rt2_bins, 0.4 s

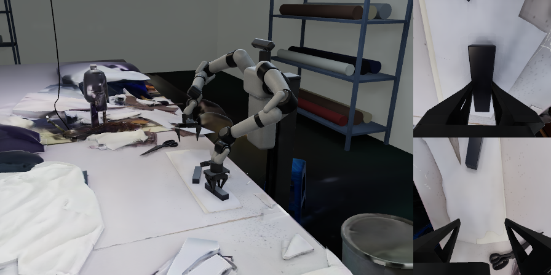R 364 -94 127, 5 26 -97, 98 -18 0, 89. L 359 297 27, 1 0 -100, -98 -22 -1, 34. Camera 917 1699 822, -32 -88 -34, -94 34 0

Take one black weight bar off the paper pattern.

0 128 128 128 128 128 128 2 127 128 146 128 128 128 255
